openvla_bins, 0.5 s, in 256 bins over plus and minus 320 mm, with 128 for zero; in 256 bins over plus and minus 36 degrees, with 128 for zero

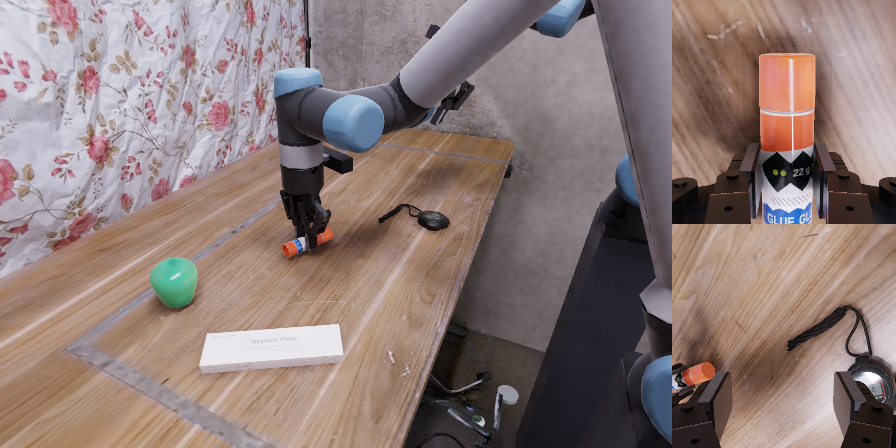R 186 -233 837, -44 83 34, 86 28 42, 52. L -57 25 773, 1 86 50, 62 39 -68, 25. Camera 436, 0 -87 -49

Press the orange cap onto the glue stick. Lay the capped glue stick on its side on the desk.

128 128 128 128 128 128 156 128 128 128 128 128 128 0
